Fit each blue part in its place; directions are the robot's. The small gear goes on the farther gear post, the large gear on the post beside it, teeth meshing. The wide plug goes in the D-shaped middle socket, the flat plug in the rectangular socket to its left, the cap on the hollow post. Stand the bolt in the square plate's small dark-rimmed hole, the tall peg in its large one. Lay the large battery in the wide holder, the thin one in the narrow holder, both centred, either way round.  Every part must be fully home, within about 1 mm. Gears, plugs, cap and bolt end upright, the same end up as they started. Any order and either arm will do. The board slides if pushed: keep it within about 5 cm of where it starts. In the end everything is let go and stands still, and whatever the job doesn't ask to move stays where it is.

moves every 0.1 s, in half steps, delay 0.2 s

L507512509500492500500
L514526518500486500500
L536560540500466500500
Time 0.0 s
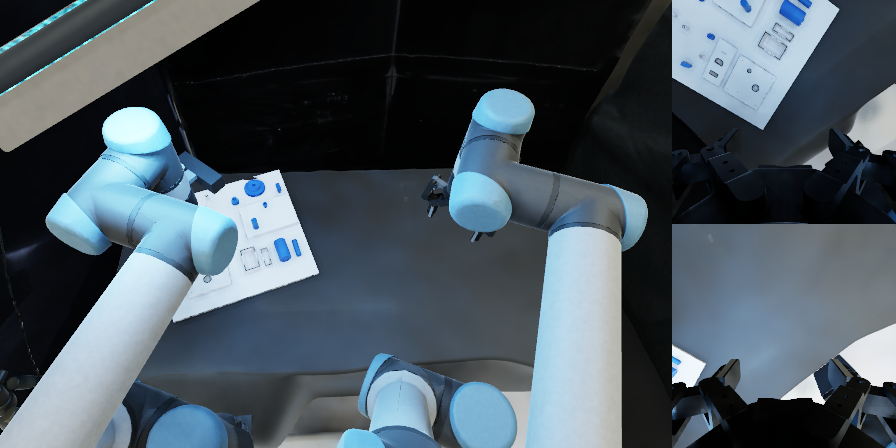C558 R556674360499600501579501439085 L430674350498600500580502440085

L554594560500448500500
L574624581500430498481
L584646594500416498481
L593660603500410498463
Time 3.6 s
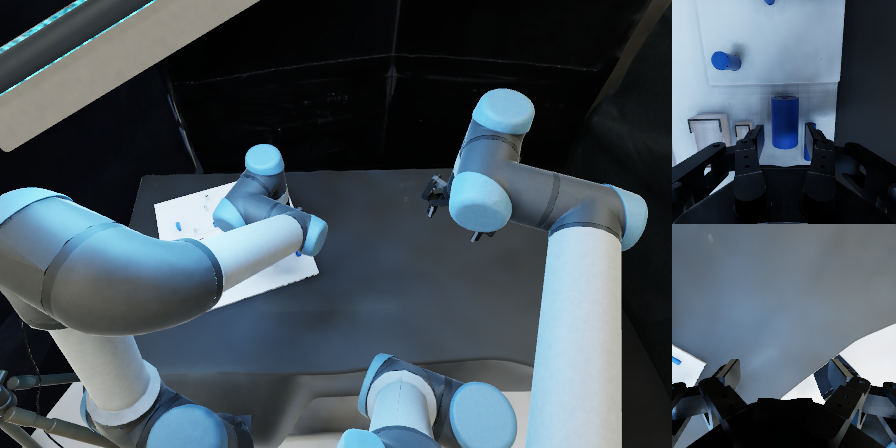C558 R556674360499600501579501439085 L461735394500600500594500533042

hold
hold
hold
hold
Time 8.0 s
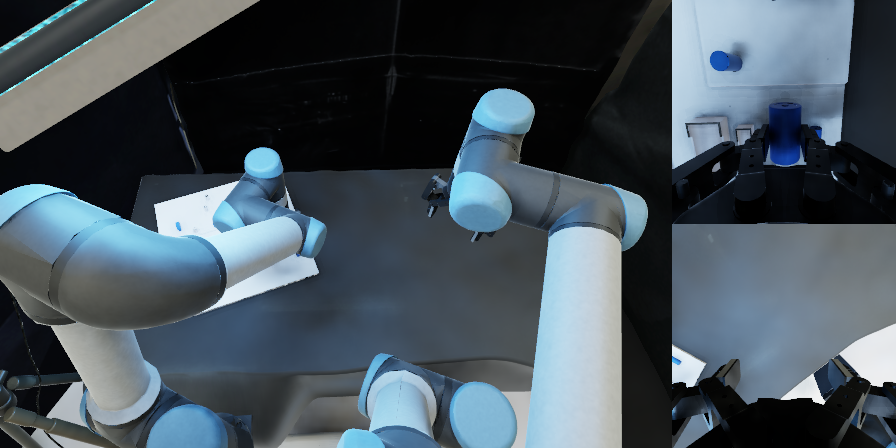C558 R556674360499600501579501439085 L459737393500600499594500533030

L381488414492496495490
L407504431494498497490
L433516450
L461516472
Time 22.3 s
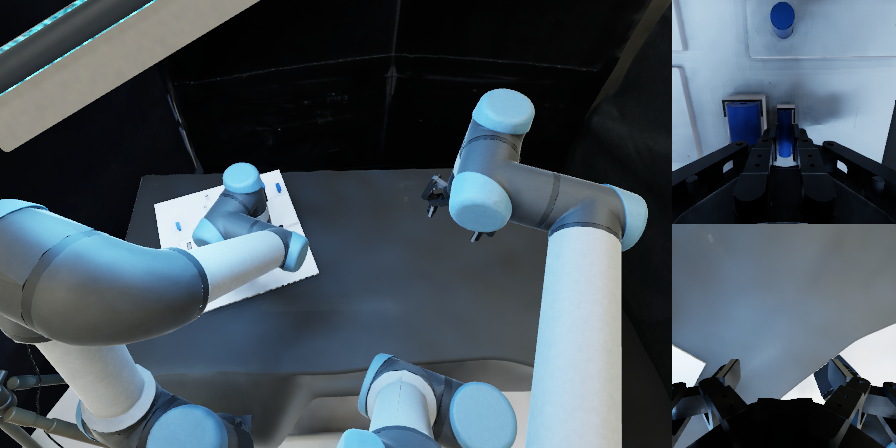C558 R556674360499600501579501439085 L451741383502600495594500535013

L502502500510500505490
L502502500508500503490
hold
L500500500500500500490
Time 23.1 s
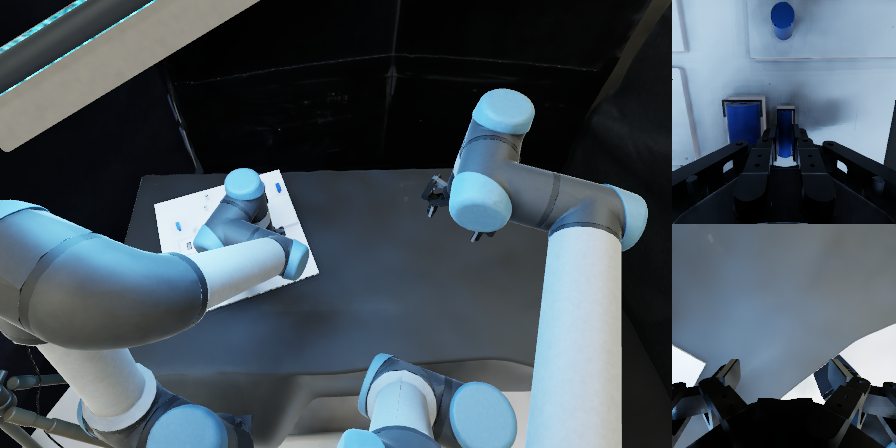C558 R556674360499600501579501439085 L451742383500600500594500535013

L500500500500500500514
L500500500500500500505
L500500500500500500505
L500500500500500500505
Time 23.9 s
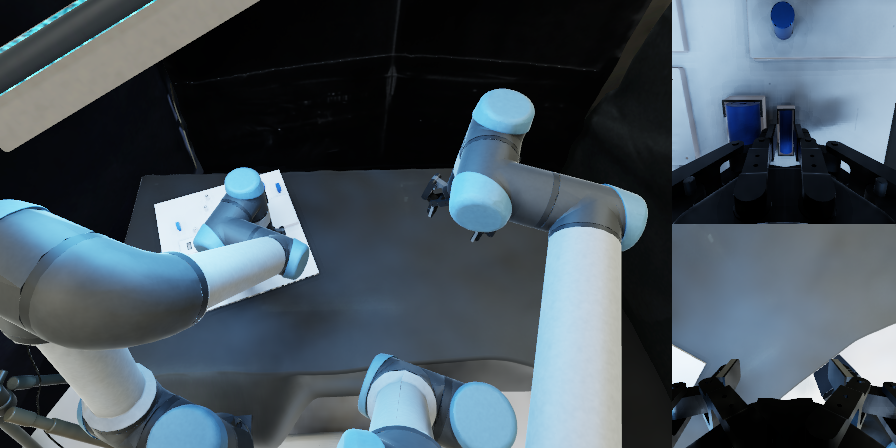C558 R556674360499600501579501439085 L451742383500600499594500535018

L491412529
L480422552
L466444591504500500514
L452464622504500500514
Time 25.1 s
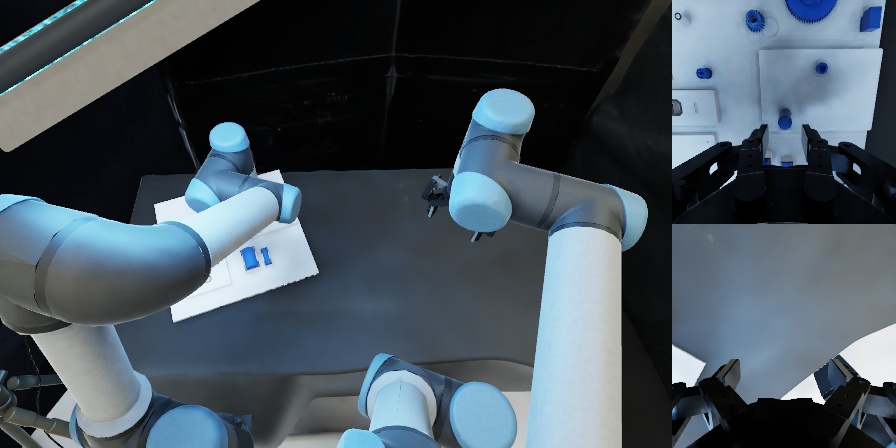C558 R556674360499600501579501439085 L442730405500600500594500535034

L497500506
L500498504
hold
hold
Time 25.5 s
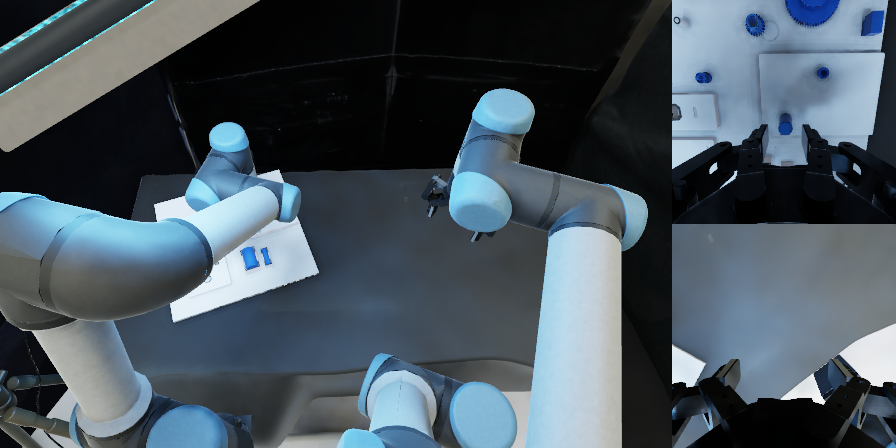C558 R556674360499600501579501439085 L442731405500600500594500535034

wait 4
L500508500
L500518500
L500530500
L500544500
L500544498
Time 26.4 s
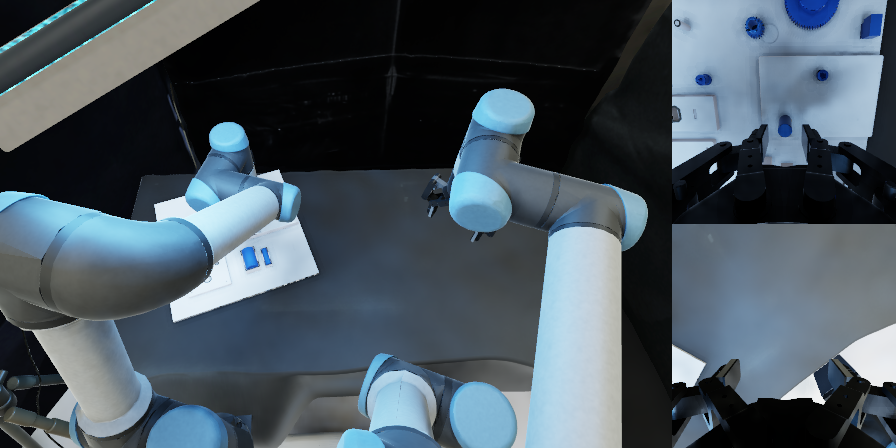C558 R556674360499600501579501439085 L442731406500600501594500535034

L498542498
L498532498
L498522496
L498514496
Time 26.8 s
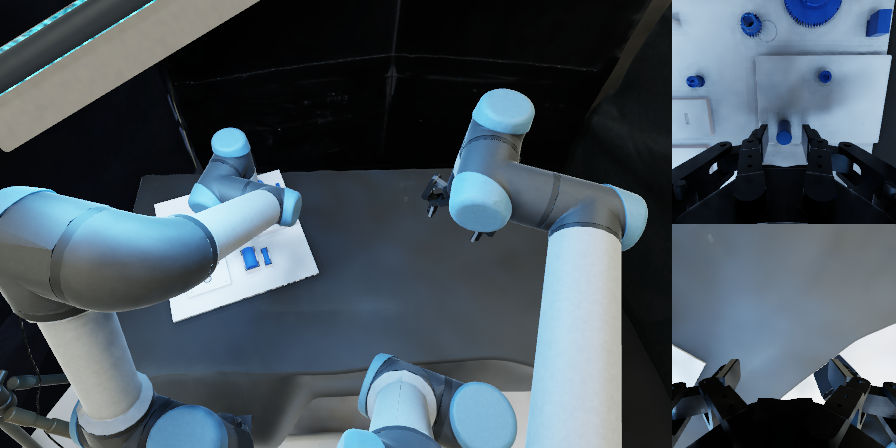C558 R556674360499600501579501439085 L442736406500600501594500535034

L498510496
L498508496
L498508496
L498506498
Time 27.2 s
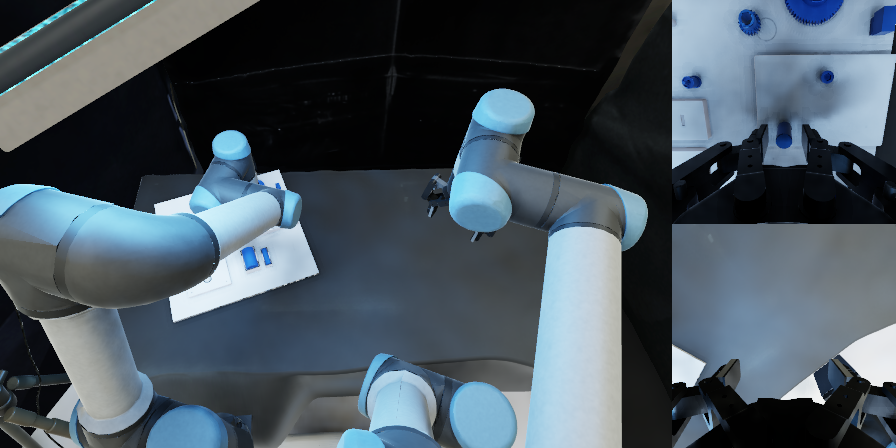C558 R556674360499600501579501439085 L442737406500600501594500535034

L498504498
hold
hold
hold
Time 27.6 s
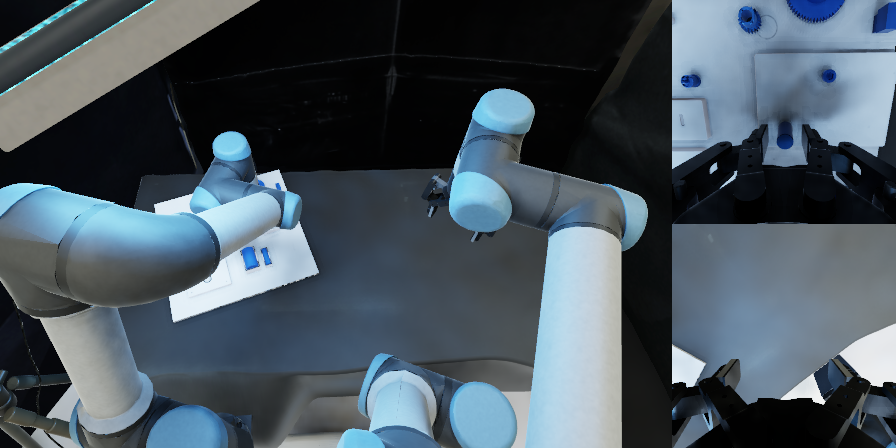C558 R556674360499600501579501439085 L441738406500600501594500535034

hold
L500498500500500500466
L502498500500500500466
L502498500500500500466
hold
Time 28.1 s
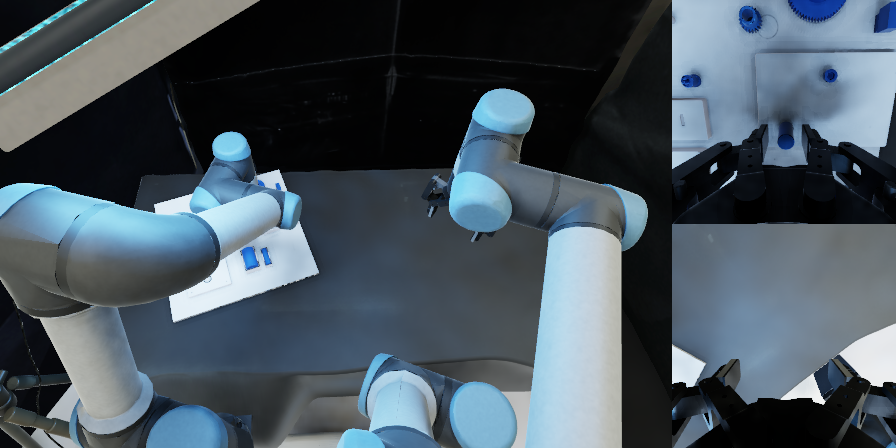C558 R556674360499600501579501439085 L441738406500600500594500535034

L502498500500500500476
L500498500500500500485
L500482500500500500485
L500466500500500500485
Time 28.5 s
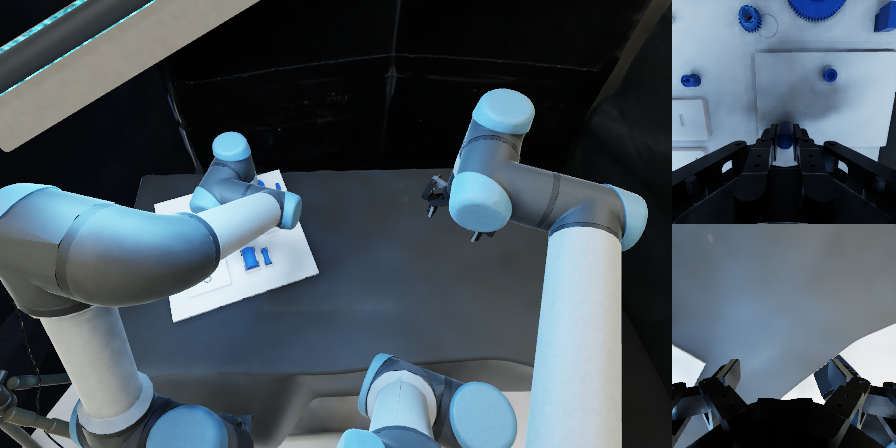C558 R556674360499600501579501439085 L441738406500600500594500535014

L498442498
L496420496
L477426471496500498490
L458440445492500497490
L430458406487500494490
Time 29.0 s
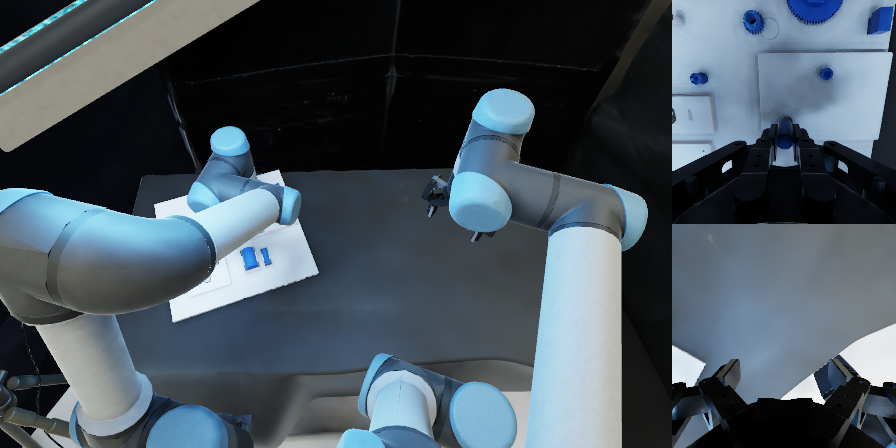C558 R556674360499600501579501439085 L441733405500600500594500535014

L405474373483500492490
L388486349479500492490
L379492334477500491490
L383496338477500491490
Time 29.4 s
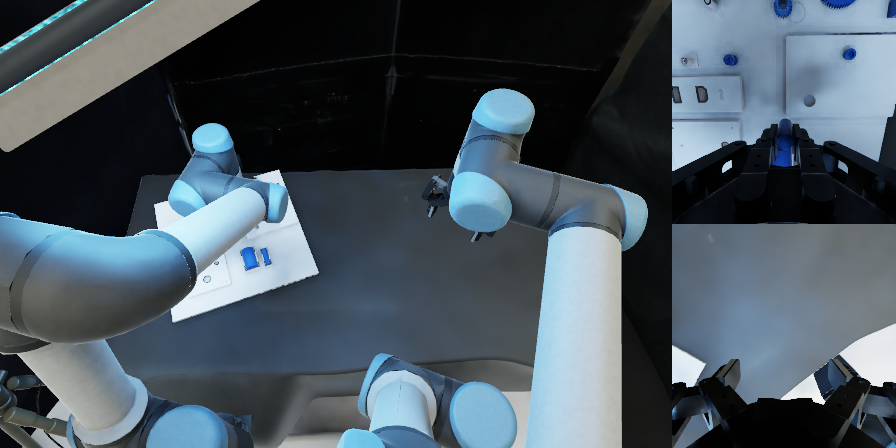C558 R556674360499600501579501439085 L434727396502600495594500535014

L392496347479500492490
L415512378485500492490
L436528408489500495490
L458538441492500497490
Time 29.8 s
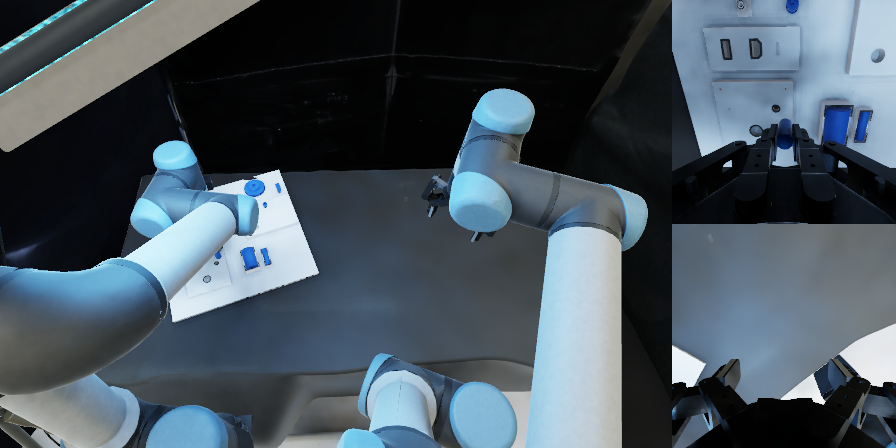C558 R556674360499600501579501439085 L420727377505599485594500535014

L476546465
L488544483
L495540491
L496530496
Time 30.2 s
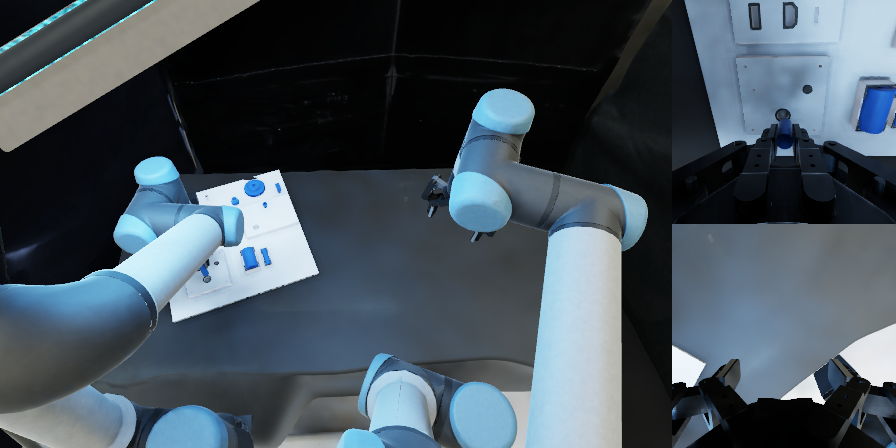C558 R556674360499600501579501439085 L414731368507598481594500535014

L498520498
L498512500
L498506500
L500504500
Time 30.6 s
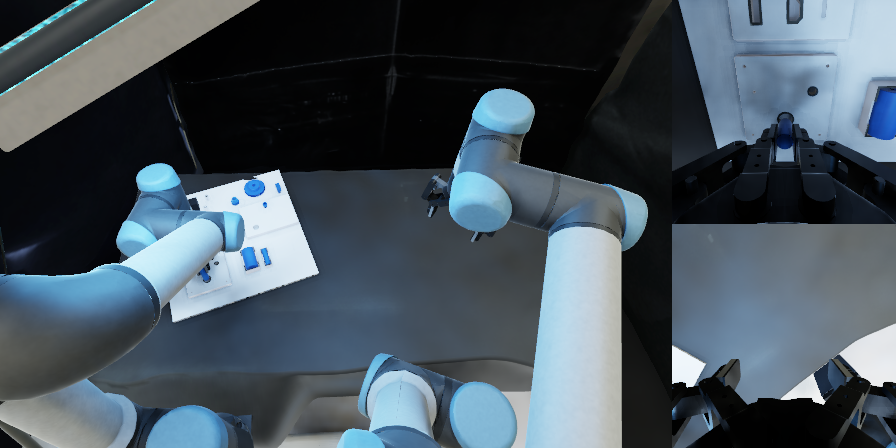C558 R556674360499600501579501439085 L413735367507598481594500535014

hold
hold
hold
hold
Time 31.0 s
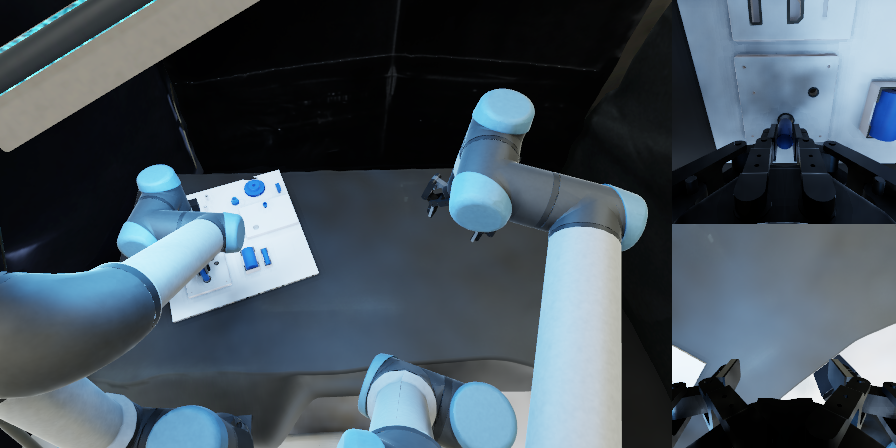C558 R556674360499600501579501439085 L413735367507598481594500535014

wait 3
L500502500
L502504500
L500504500
L500506500
L500504502
L500504502
L500504504
L500504504
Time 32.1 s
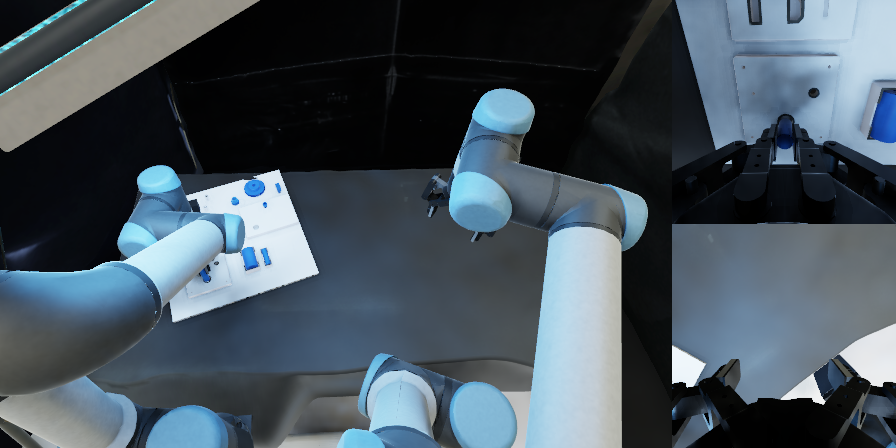C558 R556674360499600501579501439085 L413736367507598481594500535014

L500502504504500500490
L500502504
L500502502510500503490
L500502498514500504490
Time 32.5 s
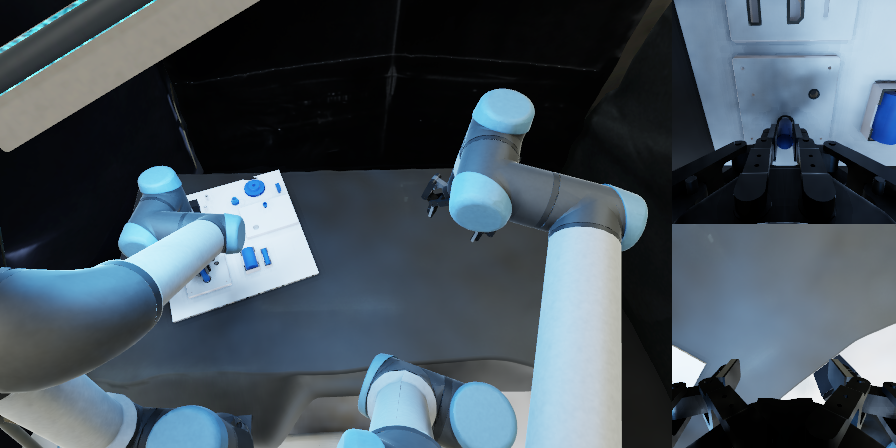C558 R556674360499600501579501439085 L413736368507598481594500535014

L502500496517500506490
L502498498515500506490
L502498496515500506490
L502498496513500506490
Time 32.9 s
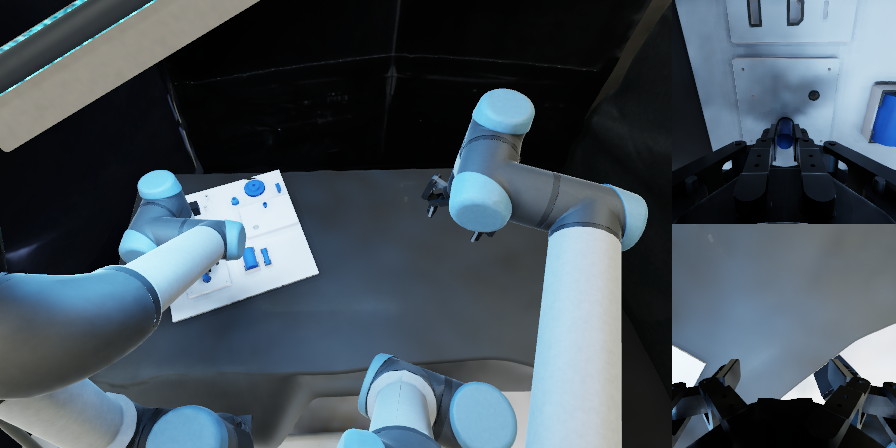C558 R556674360499600501579501439085 L413737367505599486594500535014

L502500496515500506490
L502500496515500506490
L502500496513500506490
L502500496513500506490
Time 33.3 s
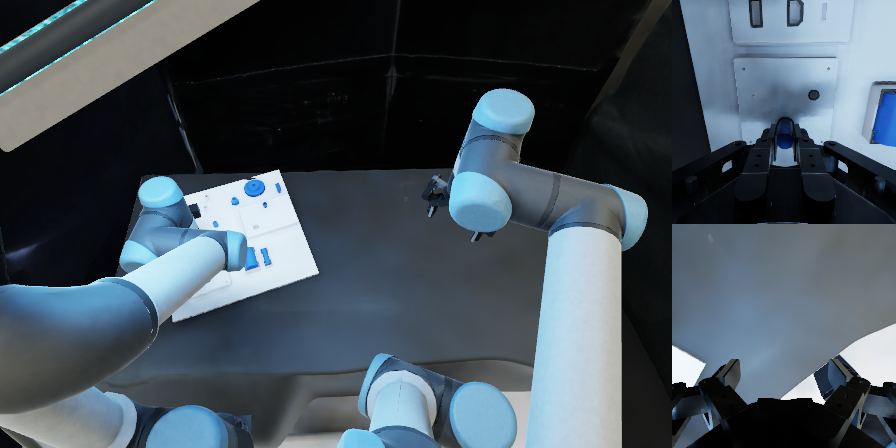C558 R556674360499600501579501439085 L413737367503600491594500535014

L502500496513500506490
L502502496513500506490
L502502498510500503490
L502504498508500503490
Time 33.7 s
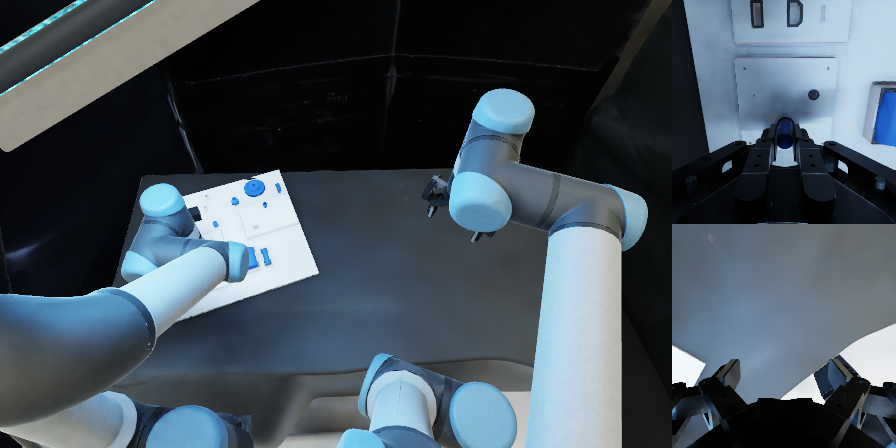C558 R556674360499600501579501439085 L414738366501600497594500535014

hold
hold
hold
hold
